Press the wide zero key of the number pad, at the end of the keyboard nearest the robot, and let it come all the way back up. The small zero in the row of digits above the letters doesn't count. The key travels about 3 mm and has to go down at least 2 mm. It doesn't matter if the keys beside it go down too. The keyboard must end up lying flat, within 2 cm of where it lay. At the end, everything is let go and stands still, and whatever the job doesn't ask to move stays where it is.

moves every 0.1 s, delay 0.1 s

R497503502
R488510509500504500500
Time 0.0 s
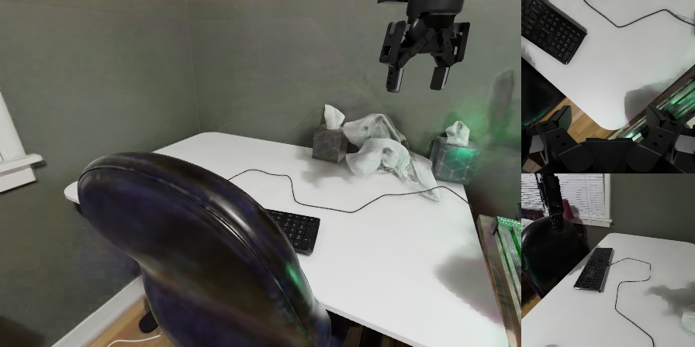C524 R568516372500600499595500530085

R474522518500507500500
R457538527500512500500
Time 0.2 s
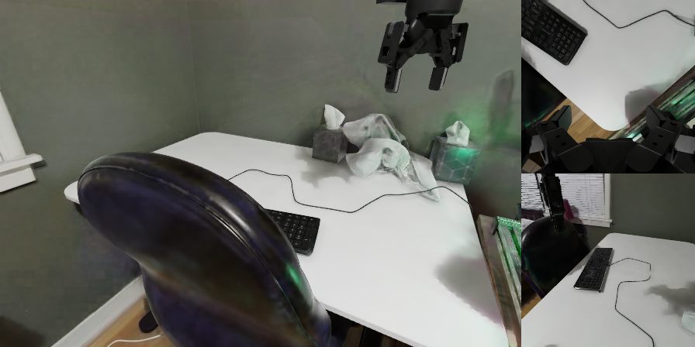C524 R567517373500600500595500530085

R441557533500517500500
R427577535500521500500
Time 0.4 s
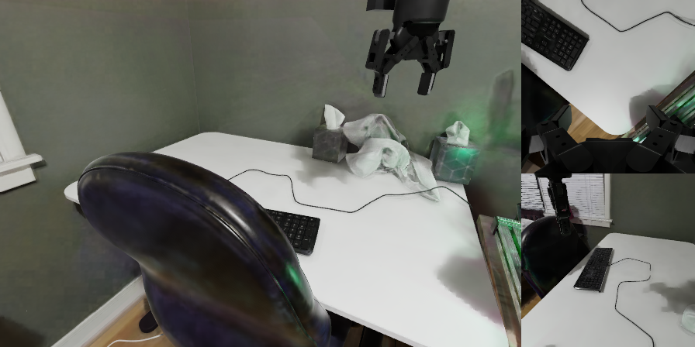C524 R562520376500600500597500525085

R417595532500525500500
R434580522500520500500
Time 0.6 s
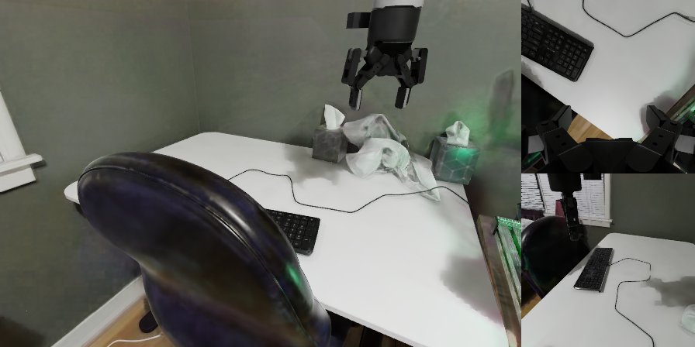C524 R554528381500600500598500517085

R431591514499521499500
R431602505499522499500
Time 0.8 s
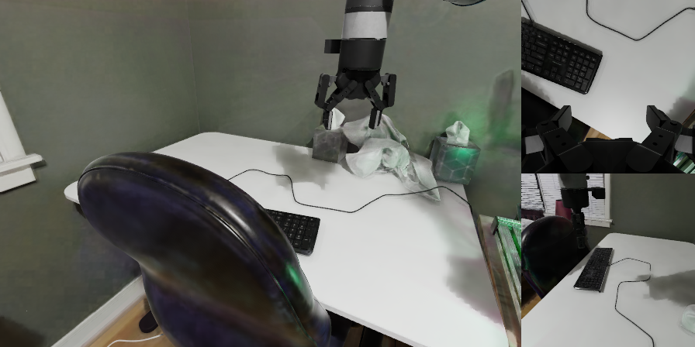C524 R544539384500600500600500508085

R429616497499524499500
R445595494500519499500
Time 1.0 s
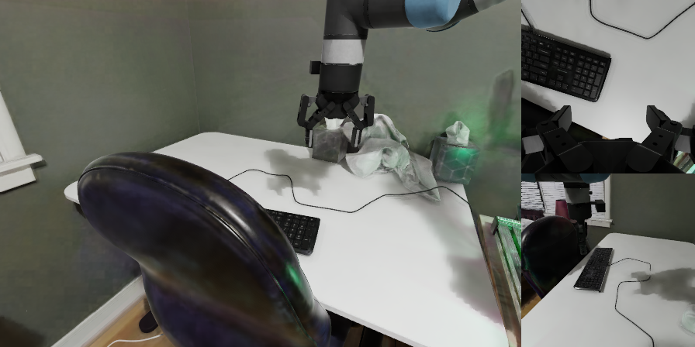C524 R536550385500600500600500499085

R449599487500520500500
R456598481500519500500
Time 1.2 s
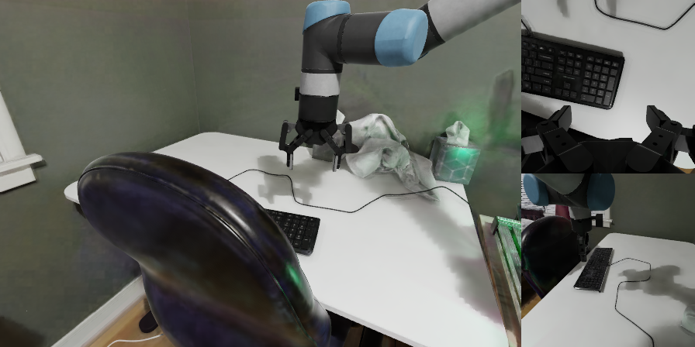C524 R528562385500600500599500490085

R461598476500519500500
R468590475499517500500
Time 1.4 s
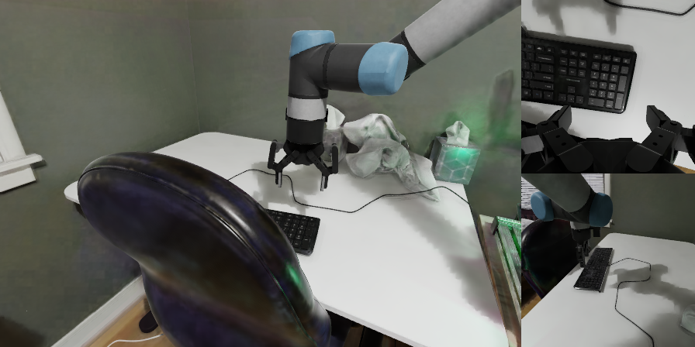C524 R521576382500600501598501480085

R478571478499513499500
R487548483499509499500
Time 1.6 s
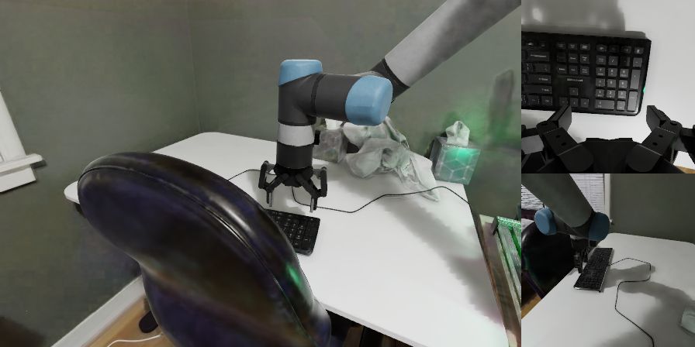C524 R518584380499600501597501474085

R494529489499505499500
R498516493
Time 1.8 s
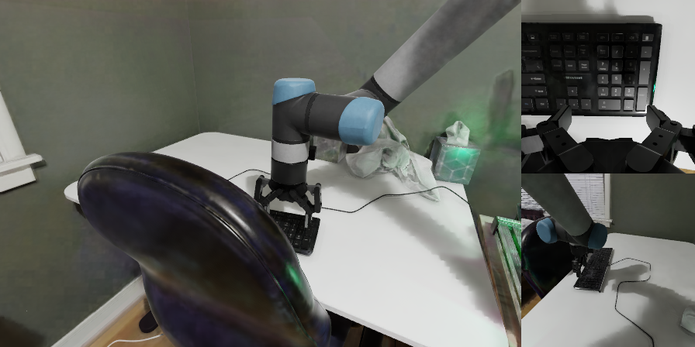C524 R516591378500600500595500470085

R501509495
R502506496
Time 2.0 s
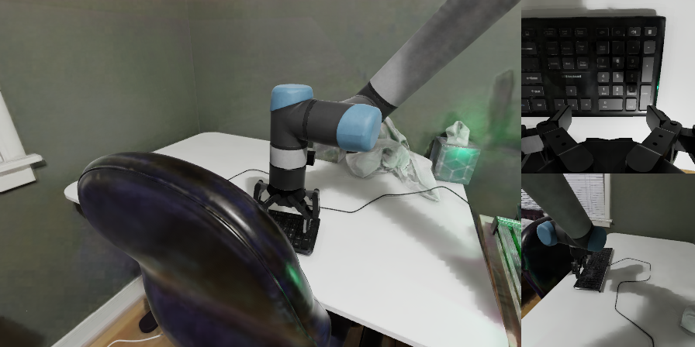C524 R515593377500600500595500469085

R502504497
R502503497
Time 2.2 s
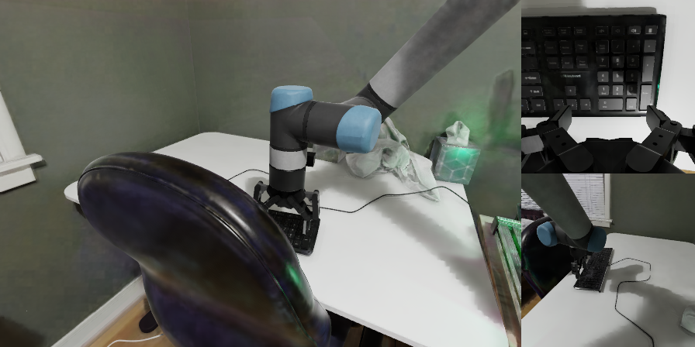C524 R515593377500600500595500469085

R501502498
hold
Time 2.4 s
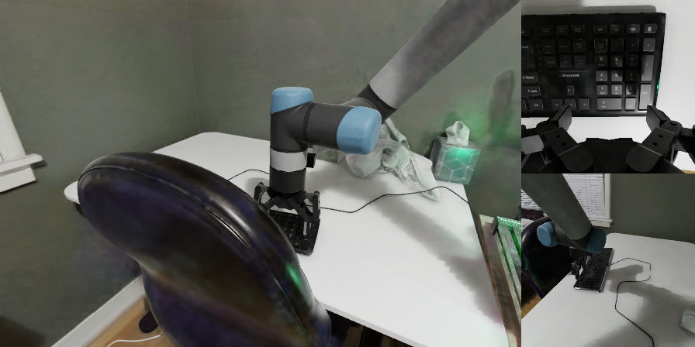C524 R515594377500600500595500469085

hold
hold
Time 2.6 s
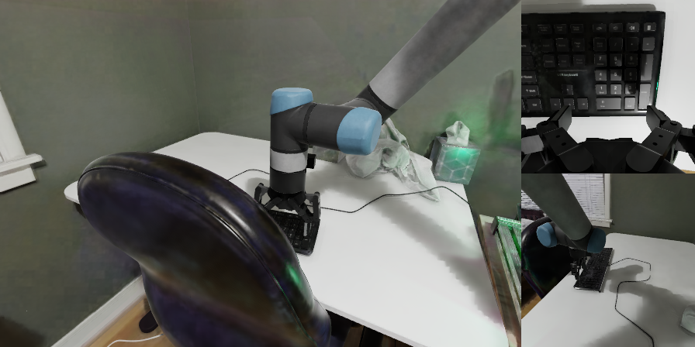C524 R515594376500600500595500469085

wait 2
R500501501500500500460
R500502500501500500460
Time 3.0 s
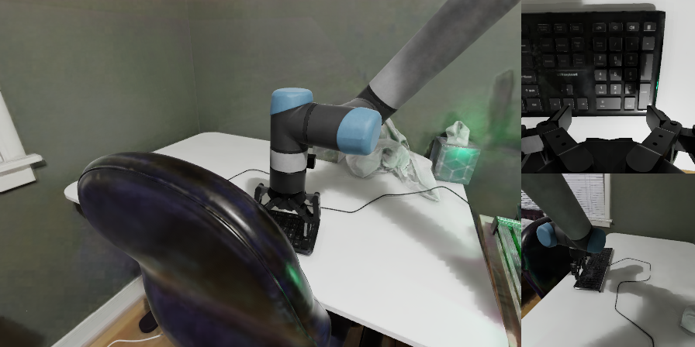C524 R516594376500600500595500469085

R500502500501500500460
R500502500
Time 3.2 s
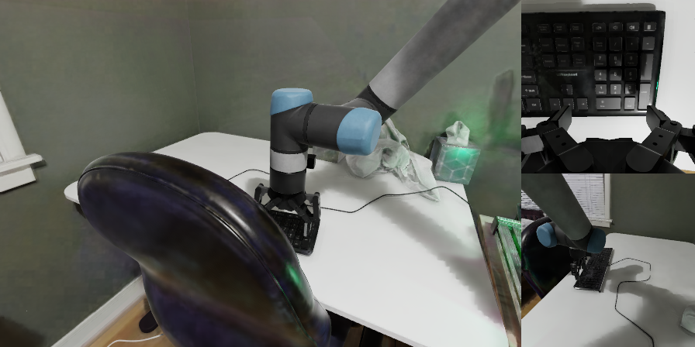C524 R516594376500600500595500469081

R500503500500500500460
R500502500500500500460
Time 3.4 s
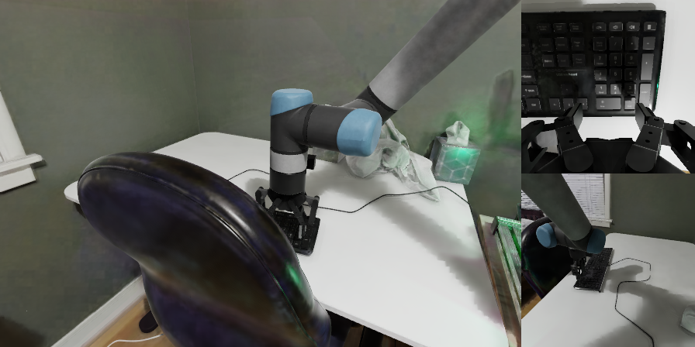C524 R515595376500600500595500469046

R500503500500500500460
R500503500500500500460
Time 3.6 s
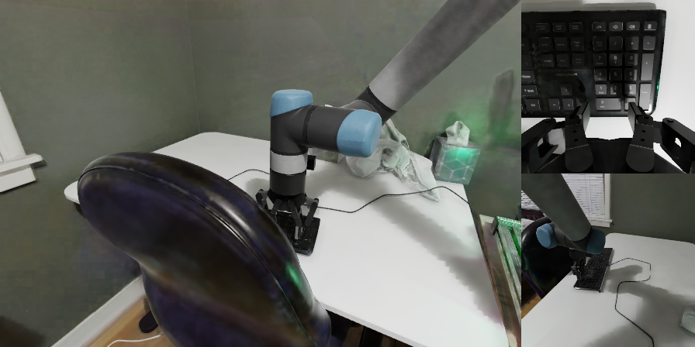C524 R516595376500600500595500469043

R500503500500500500460
R500503500500500500471
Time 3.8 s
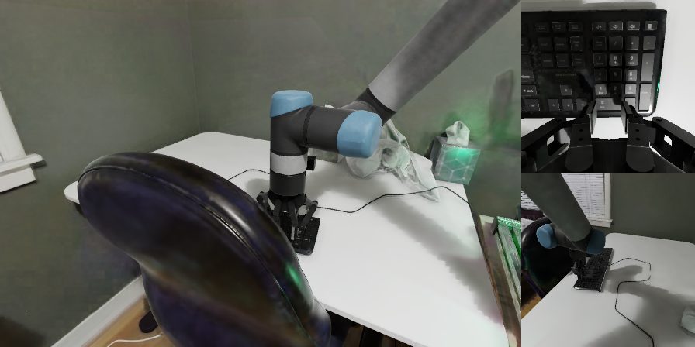C524 R516595376500600500595500469022

R500503500500500500486
R500502500500500500494
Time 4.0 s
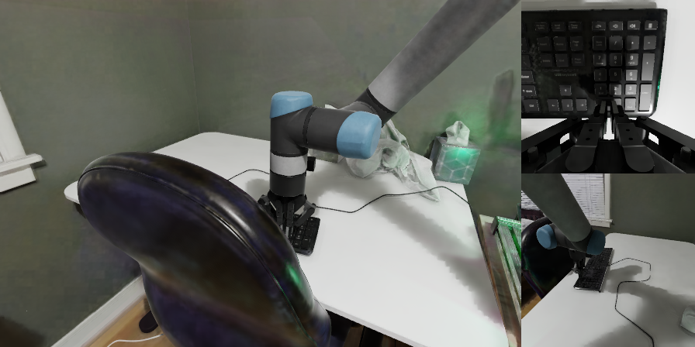C524 R516596376500600500595500469003

R500503500
R499503500
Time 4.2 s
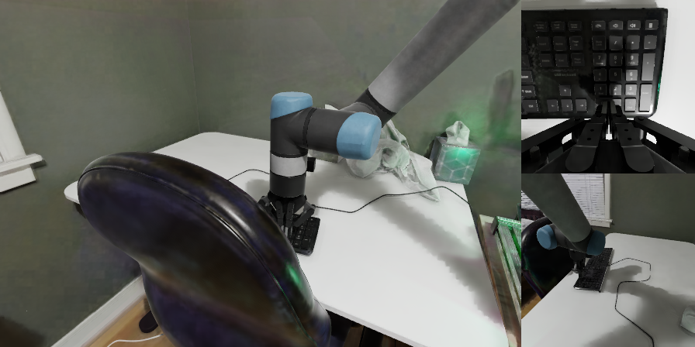C524 R516596376500600500595500469001

R499503500
R499503500
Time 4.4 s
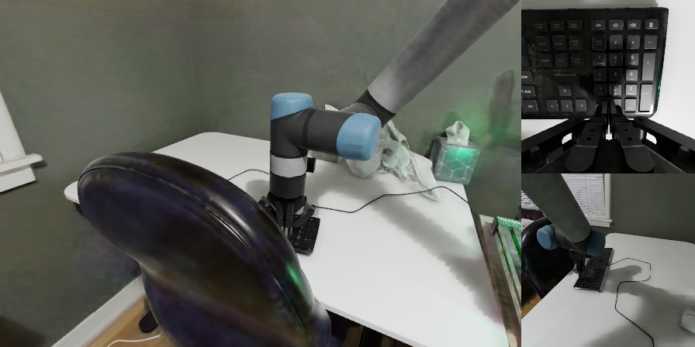C524 R516596376500600500595500469001

R500503500
R500502500
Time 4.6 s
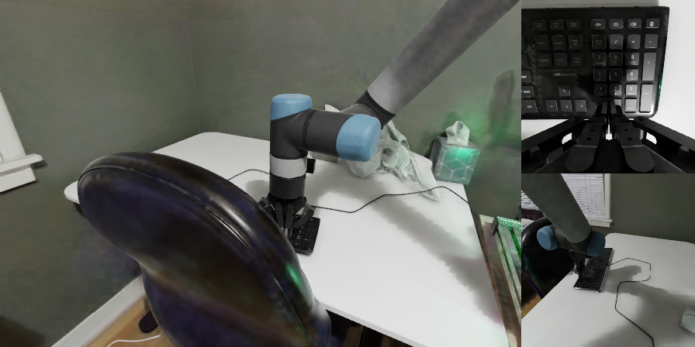C524 R515597376501600500595499469001

R500502500
R500503500
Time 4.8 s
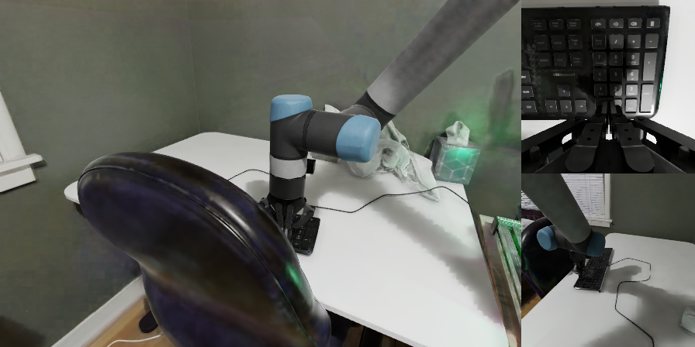C524 R515597376500600500595500469001

R500502500
R500503500
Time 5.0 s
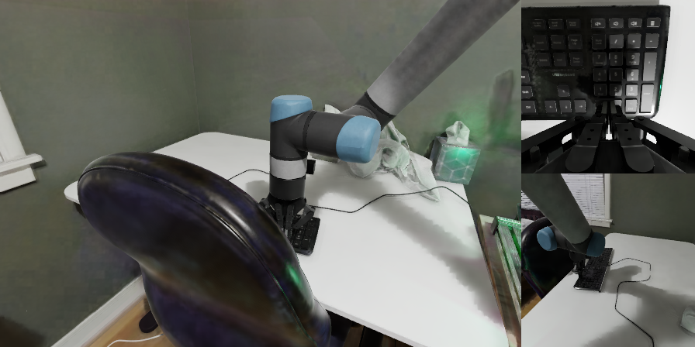C524 R515597376500600500595500469001

R500503501
R500502501
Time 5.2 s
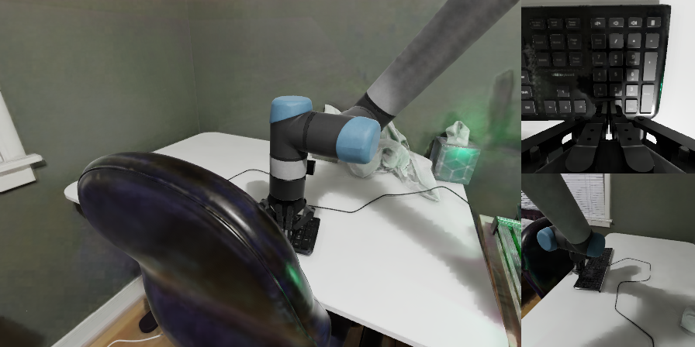C524 R515598376500600500595500469001

R500502501
R500502501
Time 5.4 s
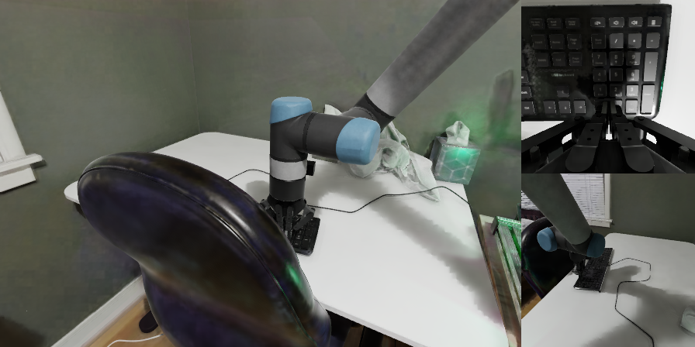C524 R515598376500600500595500469001

R500502501
R500502500
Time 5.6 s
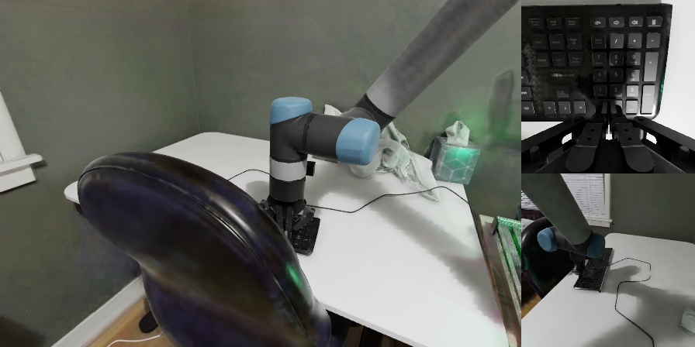C524 R515598376500600500595500469001

R500502500
R500502500
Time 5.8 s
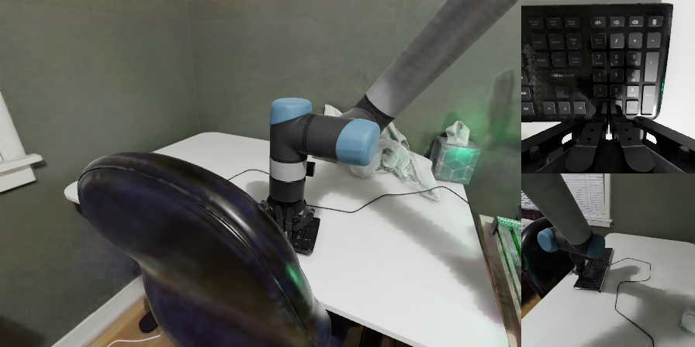C524 R515599376500600500595500469001

R500500500
hold
R500499500
R501498499
R501497499
R501497499
R501496499
R501496499
R501486499
R501476500
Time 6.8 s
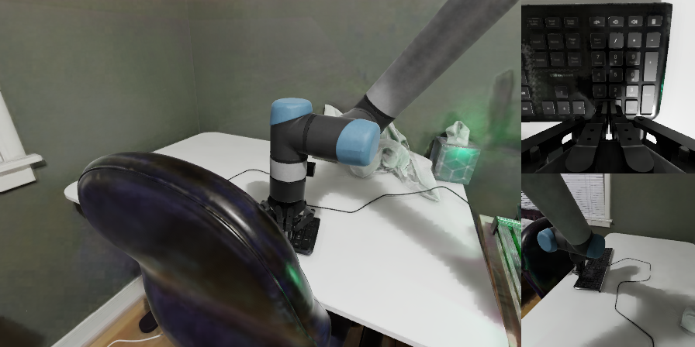C524 R516599376501600500595499469001

R500462500500500500540
R499450500500500500540
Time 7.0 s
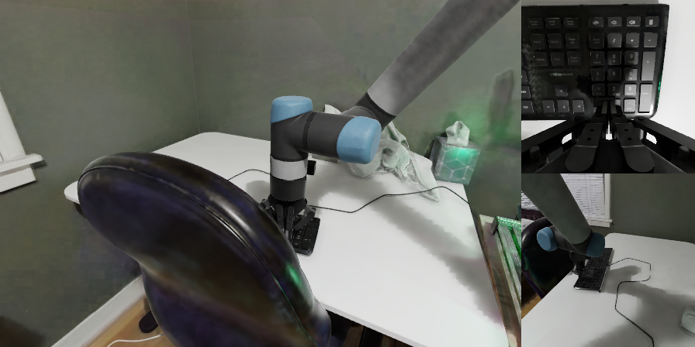C524 R516597375501600500595499469001

R499446501500500501540
R499444501501500501540
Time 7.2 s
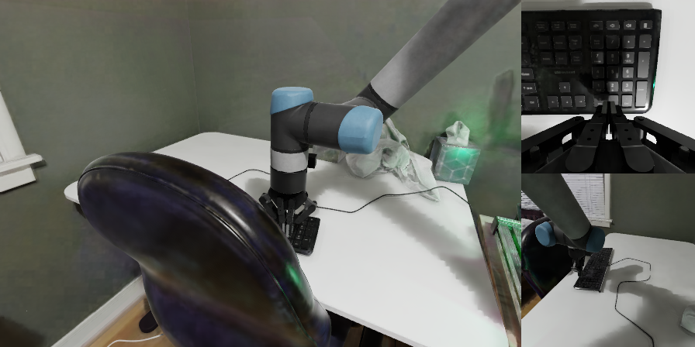C524 R516592375501600499595499469005

R499453501501500501540
R499461501501500501540
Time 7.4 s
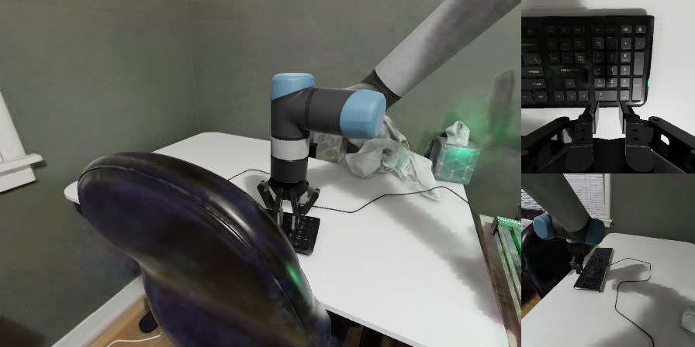C524 R516586375501600499595499469032

R498473501501500501540
R498481501500500501540
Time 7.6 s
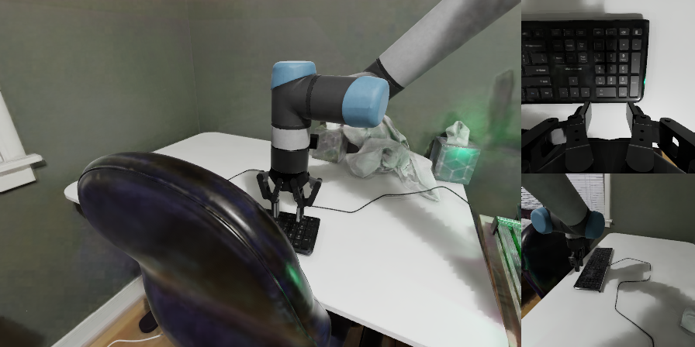C524 R516582375501600500595499469043

R498487501500500501540
R498491501500500501529
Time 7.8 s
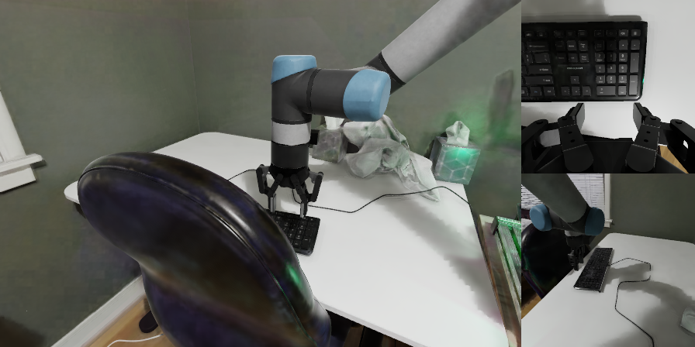C524 R516580375501600500595499469063

R498493501500500501514
R499494501
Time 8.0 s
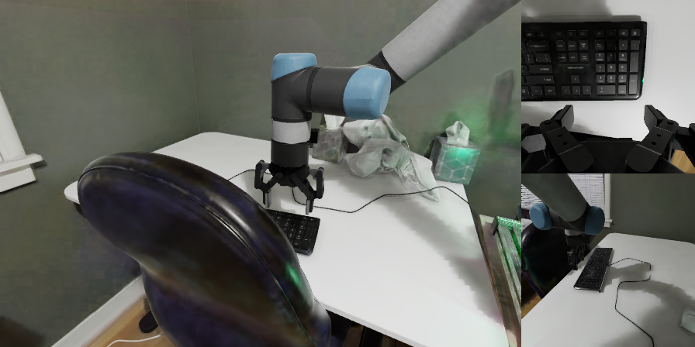C524 R516579375501600499595499469082

R499495501
R499496501
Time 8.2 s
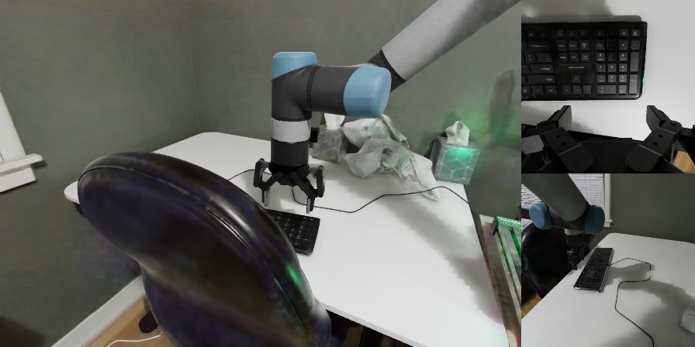C524 R516579375500600499595499469085

R499498501
hold
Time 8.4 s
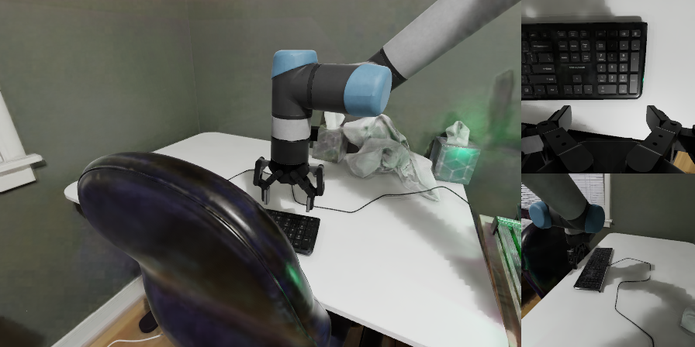C524 R516578376500600500595500469085

hold
hold
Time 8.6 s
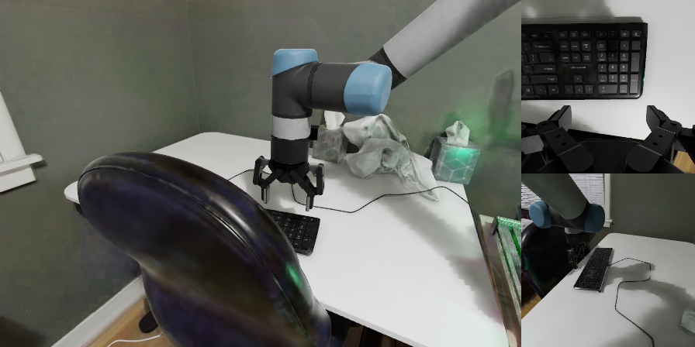C524 R516577376500600500595500469085

hold
hold
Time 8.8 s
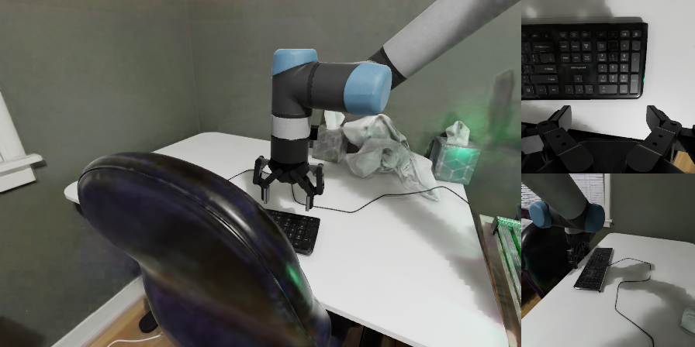C524 R516577376500600500595500469085

hold
hold
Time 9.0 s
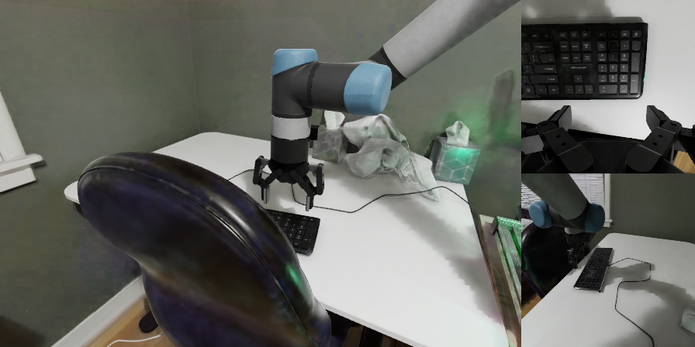C524 R516577376500600500595500469085

hold
hold
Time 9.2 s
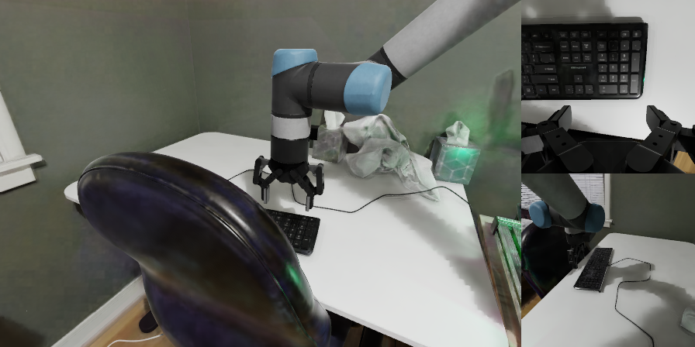C524 R516577376500600500595500469085

hold
hold
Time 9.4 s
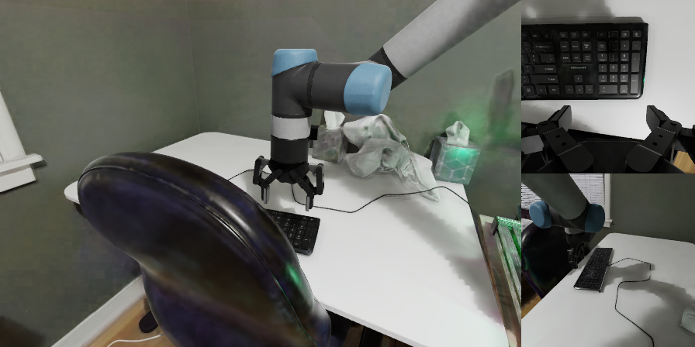C524 R515577376500600500595500469085

hold
hold
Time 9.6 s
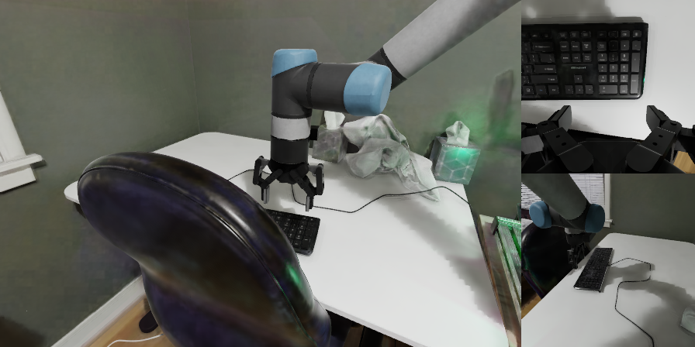C524 R516578376500600500595500469085

done
